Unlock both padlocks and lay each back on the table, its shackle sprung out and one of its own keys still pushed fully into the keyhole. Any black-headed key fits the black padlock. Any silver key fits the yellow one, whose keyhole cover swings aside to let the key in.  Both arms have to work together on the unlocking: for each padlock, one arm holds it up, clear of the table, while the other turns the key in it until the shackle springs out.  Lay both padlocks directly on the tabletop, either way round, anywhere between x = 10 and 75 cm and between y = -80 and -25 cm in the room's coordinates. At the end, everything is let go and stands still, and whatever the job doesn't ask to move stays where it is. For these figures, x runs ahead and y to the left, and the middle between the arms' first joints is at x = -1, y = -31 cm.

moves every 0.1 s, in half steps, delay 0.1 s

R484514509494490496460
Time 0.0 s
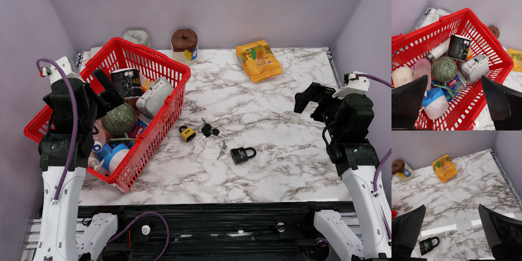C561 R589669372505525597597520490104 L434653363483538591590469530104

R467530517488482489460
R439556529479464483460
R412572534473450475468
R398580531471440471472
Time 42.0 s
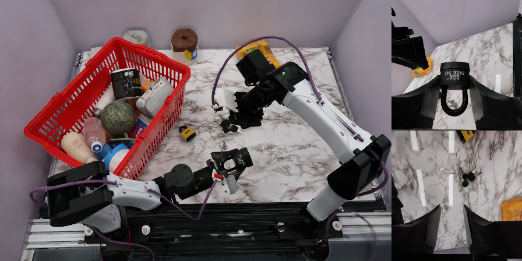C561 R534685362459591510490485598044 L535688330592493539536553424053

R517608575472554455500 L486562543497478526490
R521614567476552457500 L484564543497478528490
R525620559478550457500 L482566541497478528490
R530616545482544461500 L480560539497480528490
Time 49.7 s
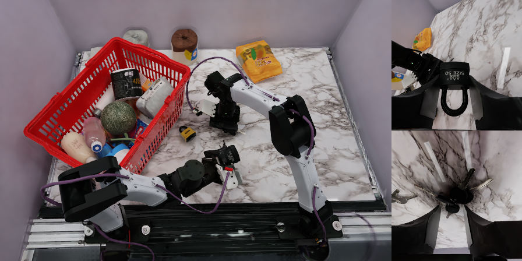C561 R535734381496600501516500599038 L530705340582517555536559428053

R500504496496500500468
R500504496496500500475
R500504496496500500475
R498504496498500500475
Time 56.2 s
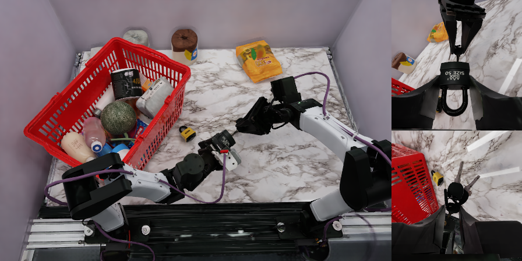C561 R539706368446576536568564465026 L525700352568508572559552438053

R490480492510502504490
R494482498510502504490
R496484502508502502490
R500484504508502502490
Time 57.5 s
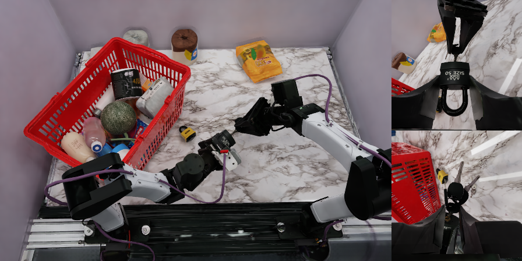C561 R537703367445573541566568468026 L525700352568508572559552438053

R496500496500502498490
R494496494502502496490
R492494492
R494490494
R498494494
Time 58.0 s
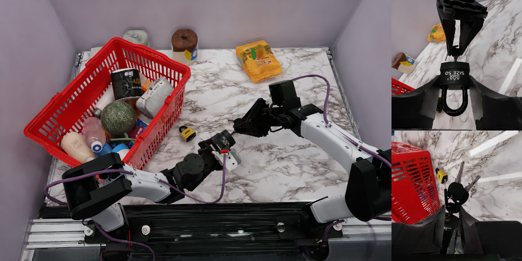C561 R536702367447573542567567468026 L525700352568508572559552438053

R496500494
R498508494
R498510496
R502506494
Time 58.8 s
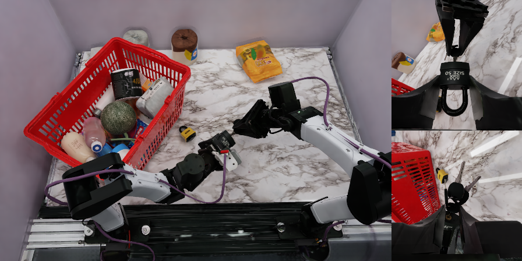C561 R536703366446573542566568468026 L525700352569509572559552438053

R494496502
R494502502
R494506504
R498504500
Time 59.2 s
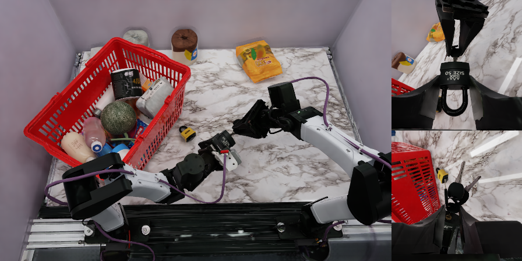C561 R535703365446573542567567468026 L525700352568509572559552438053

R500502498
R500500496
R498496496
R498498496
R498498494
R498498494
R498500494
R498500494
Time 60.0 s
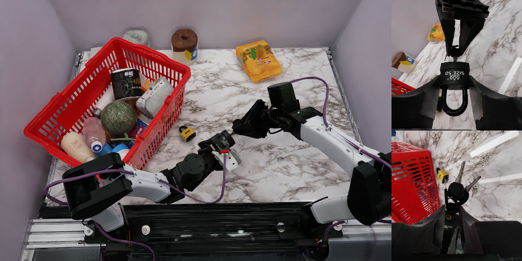C561 R535703365446573543567567468026 L525700352568509573559552438053

R498500494
R498500494
R500500496
hold
hold
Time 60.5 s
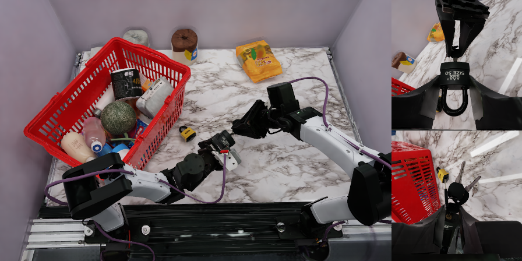C561 R535702365446573542567568468026 L525700352568509573559552438053

hold
R496502494500500502490
R492502492500500506490
R489502487494500498490
R485504485486500489490
R485506483494500496490
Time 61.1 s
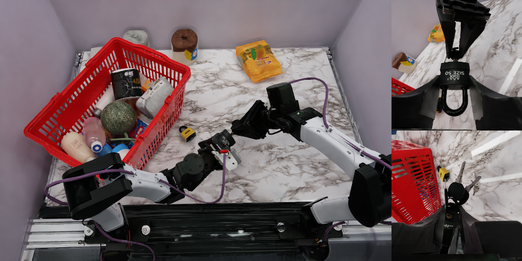C561 R533702363446573541567567468026 L525699352568508572560551438053

R489506487504502504490
R494510494506504508490 L498506500
R496510496504504504490 L498506500
R492508496498500498490 L498506500
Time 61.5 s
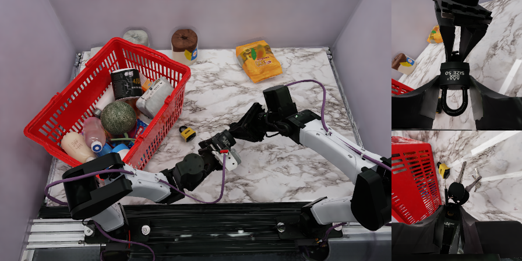C561 R532701361446573542566568468026 L526699352569507572559551438053

R490508496 L498504502
R488508493 L498504500
R488506493486498489490
R490506494477496479490
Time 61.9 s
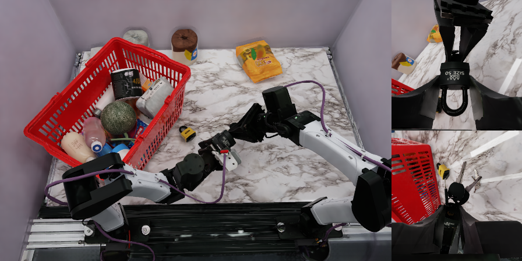C561 R532702361447573543567567468026 L526700352569508572559551438053

R490508494467494470490
R490510492463494468490
R494510490461494466490
R497510486461494466490 L502502498
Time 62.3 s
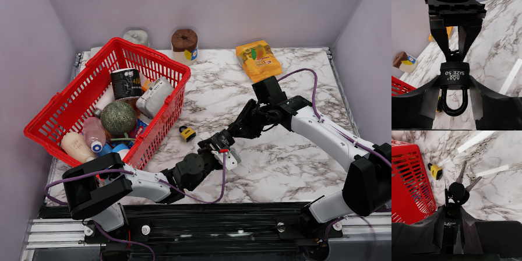C561 R531702362458585532576552461026 L525699352567508574560552439053

R497510486462494464490 L502502496
R499510486461496466490 L502502496
R499510484462496464490 L504504496
R499510484460496466490 L504504496
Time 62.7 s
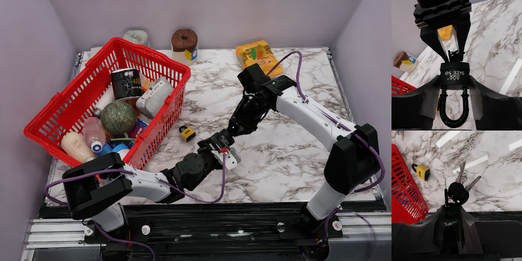C561 R531702362477596514585527455026 L525699352567508574561552439053

R499510484469498475490 L504502496
R499510484479498487490 L504502496
R499508486488500495490 L504502496
R497506486492500498490 L502500496
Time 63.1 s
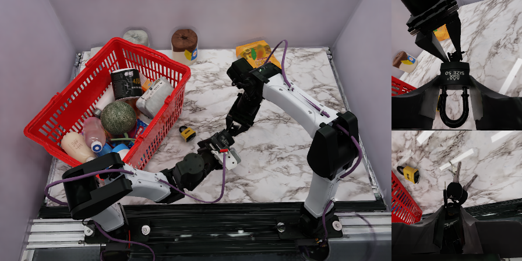C561 R531702362486599505587514454026 L525700352568508573560552439053

R495506488492498500490
R495506488492498500490
R494504490492498500490
R492504492494498500490
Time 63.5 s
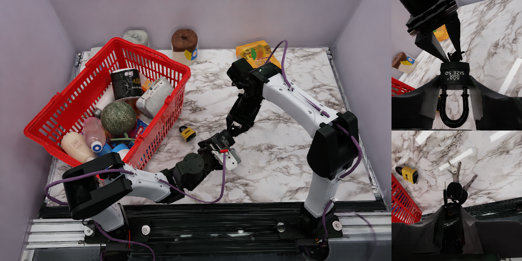C561 R531703362487599504587513453026 L525700352568508573559552438053

R492504494
R492504492
R492502494
R492502496
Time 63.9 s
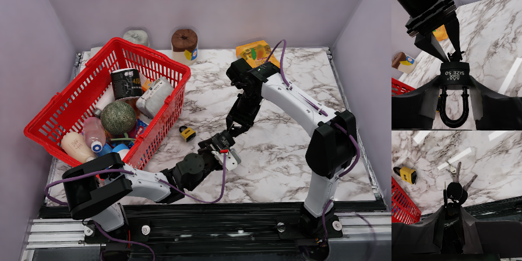C561 R531703362488599503588512453026 L525700352568509573559552438053

R492502496
R492500496
R494500496 L500496502
R504502498500496506490 L512498505496496494490
R514504503504492508490 L524500507492492490490
R536510508504486508490 L545506512485484481490
R555514515504482510490 L567510521479478473490
R567512523505478512490 L581506530476472465490
R567508527507476514490 L579504534474468461490
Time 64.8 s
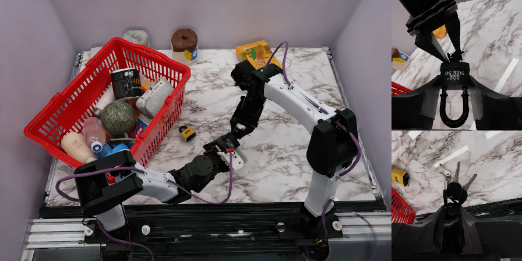C561 R538707362488599498590510458026 L533704352565511575565544438053

R563510527509474516490 L575506533472466459490
R563516525507474518490 L575512531472466459490
R563528521505474518490 L575524529472466459490
R561536519503476518490 L573534527472466459490
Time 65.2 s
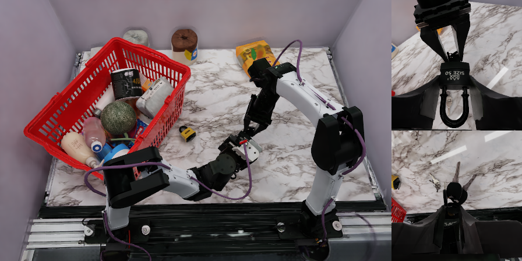C561 R547710366484599498593514467026 L542707355557511581577528442053

R546556504503478518490 L555554515474468465490
R528570491501482520490 L538568504477474471490
R513574483499486518490 L520572495481478479490
R501562484501492516490 L508560492489482483490
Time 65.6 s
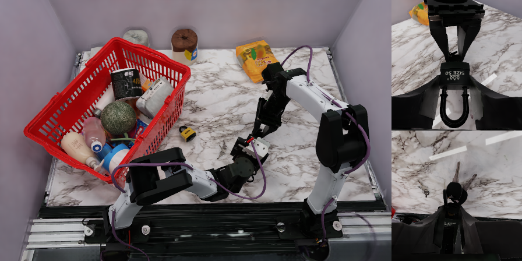C561 R555720366479598497595520476026 L551716355549514586586510450053

R495548486501496512490 L500546496493486486490
R493540486502498510490 L496540496497488488490
R493532486502500508490 L494532498496490490490
R491526486500500508490 L492526496498492490490
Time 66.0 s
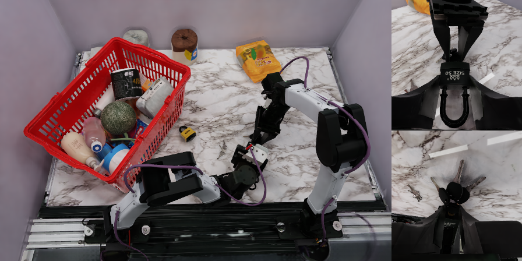C561 R555726364477597497595522479026 L551722354546515587588507452053

R491522484500502508490 L492524496498492490490
R491520484500502508490 L490522498500494490490
R493522482498502506490 L490522498500494490490
R493518484498502506490 L492518498500494490490
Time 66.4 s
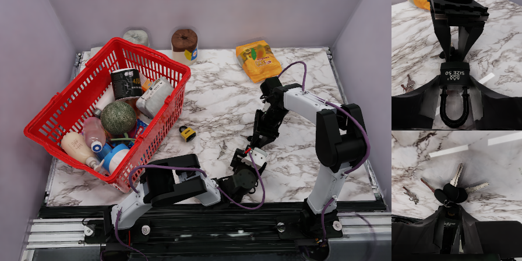C561 R554729363476597497595523480026 L551725352546515588588507453053

R495514486498504506490 L492516502500494492490
R497516488498504506490 L494516504498494492490
R497514488498504506490 L494512504498494492490
R497510488498504504490 L496510504498494492490
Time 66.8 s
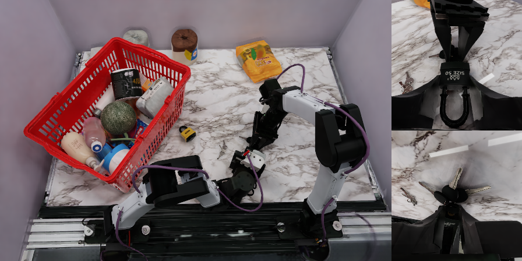C561 R554731363476597497595523481026 L550727352546514588588506453053

R499508488496504504490 L496508504498494492490
R499506488496504504490 L496506504500494492490
R499506488496504504490 L496506504500496492490
R499506488496504504490 L498506504500496492490
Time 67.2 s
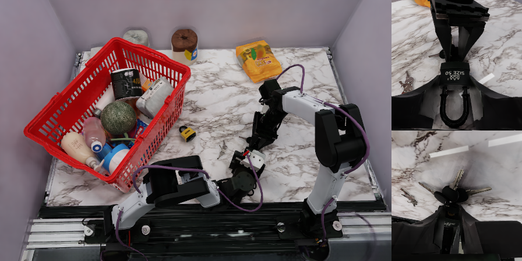C561 R554731363476597498595524481026 L550727352545514588588506454053

R499506488496504504490 L498504504498496494490
R498502490496504504490
R500498490496504504490 L498498502
R500498490
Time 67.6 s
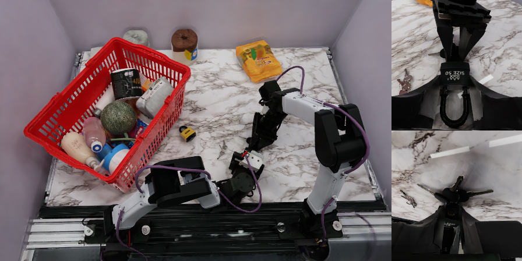C561 R554732363475597498595524480026 L550728352544514589589504455053

R500500494498502502517
R500500496498500500517
R500500496498500500516
R508500504 L498502504
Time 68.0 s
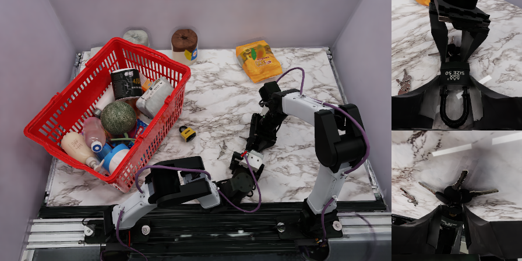C561 R552732362472596497594526479041 L550728352544513589589502455053

R510498504 L496502504500500504524
R510496504502498494500 L498502504500500504524
R514486505 L498502504500500504523
R520476511504500492500 L494510502500498508500
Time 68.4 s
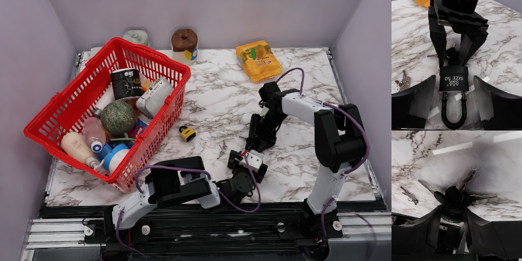C561 R552732360472596495594527479041 L551726352545511588589499454076

R525460519506500492500 L494512502500500510500
R531442525508500494500 L494512502500500510500
R534430538510500494500 L490492496500498510500
R538426544512498495500 L489470487500500508500
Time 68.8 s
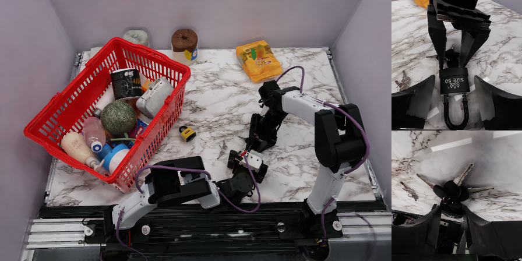C561 R552728360472596491594526478041 L551727352545512588589500454076

R538436544512498493519 L485452481500500506500
R534450536512498493519 L483444479
R531466525510498492513 L479460475500498506500
R529476521510498492500 L477486473497498512500
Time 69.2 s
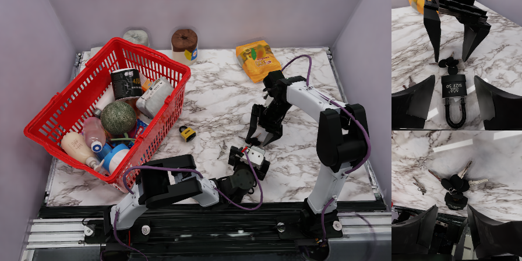C561 R554722363472596492594526478060 L551717351546510588589498454076

R529478525512498493500 L473504475497498516500
R527478531514498493500 L473510481497498514500
R527480533514498493500 L475506483497496512500
R527480533514500493500 L477504483500496510500
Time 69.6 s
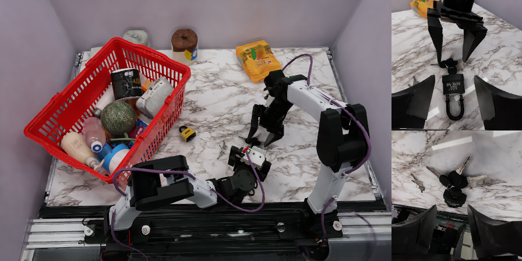C561 R554720363472596491594526479060 L550713349546511588589500454076

R527482531514500493500 L479502483500496508500
R527484529514500493500 L479500481500498508500
R525486529514500493500 L479504485500498508500
R525486529514500493500 L478508489498498508500
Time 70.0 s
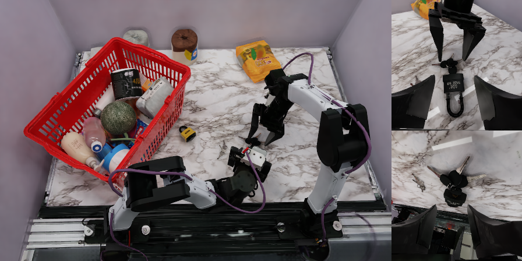C561 R555720363472596491594526478060 L549711347546511588589500454076

R525486531514500493500 L482512491498498508500
R525486531514500493500 L482518491498498508500
R523488527514500493500 L482518491500498508500
R517492519510498494500 L484516491500498506500
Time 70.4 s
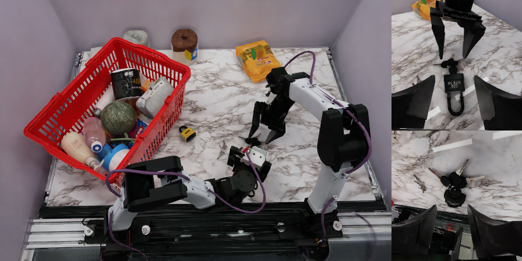C561 R556719365472596493594526478060 L549711347546511588589501454076

R512494509506498494500 L486514491500498506500
R506494504 L492506494
R502494502 L496500498
R500494500
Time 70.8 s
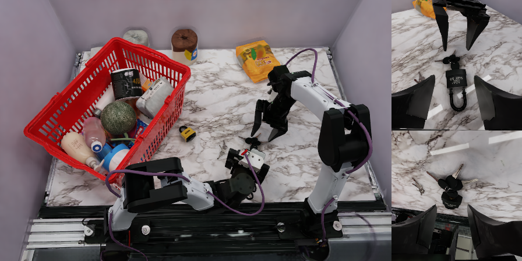C561 R558719366475597496595524480060 L547713346545513588589503454076

hold
hold
hold
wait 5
R498502500500500502540 L492478506500508502528
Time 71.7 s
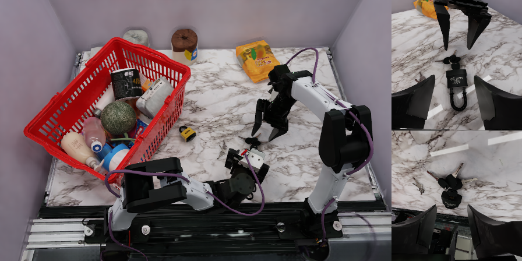C561 R558718366475597496595523480060 L547712346545513589589503455076

R498502500500500502540 L484456509500516504528
R498502500500500502533 L465416512504534506520
R498502500500500502506 L455386516506546506500
R478506505510492498500 L441380511510556506500
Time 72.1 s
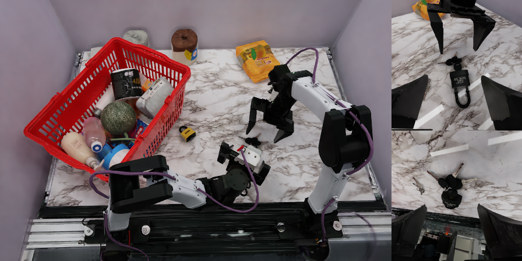C561 R558718366475597496595524480102 L543705346551513585585504448104

R459508510520486497500 L442388499512562509500
R425510517538476496500 L446406490515564513500
R401512520554466492500 L451418486517564515500
R387508523564464495500 L453420488517560515500
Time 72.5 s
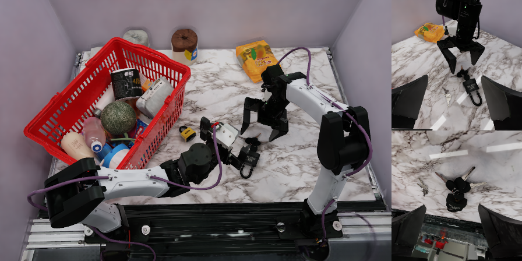C561 R549719366476597505597524494103 L529679350570504572571506430104

R384504533570466497500 L451420486517558513500
R386502539572466501500 L447416480519556513500
R388502541572464503500 L447402472522554509500
R388500539572462503500 L450394462524550505500
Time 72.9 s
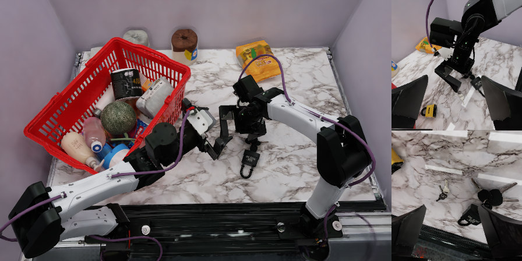C561 R533719365472593524595523520103 L517667351581501559559513420104

R386496535574458505500 L454396454524546503500
R385488529576456505500 L468424452518540505500
R383482523578456508500 L482448459514532507500
R389478525574460509500 L499474472508524506500
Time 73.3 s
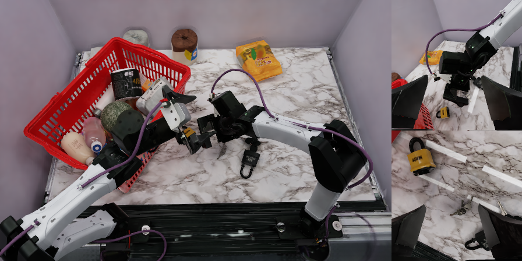C561 R516721364462583541586516548103 L508652347589494546546522414104

R393476525570466509500 L507488484504518506500
R420488538552480508500 L508490494502512504500
R442506547536492506500 L508484502504508502500
R470522543522500501500 L506480504504506500500
